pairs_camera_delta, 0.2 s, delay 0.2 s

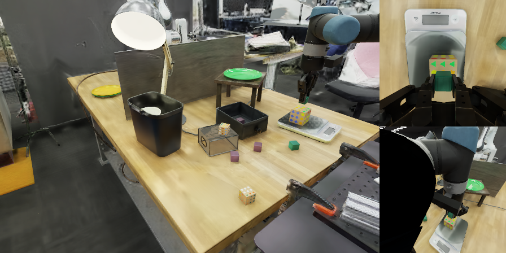R 434 -113 875, 2 87 48, -72 35 -60, 24. Camera 466, -2 -87 -48

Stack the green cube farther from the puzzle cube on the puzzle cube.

position x=+1 y=+3 z=+2 rotation rx=-0.3 ry=-0.2 rz=+0.0 grip=-24
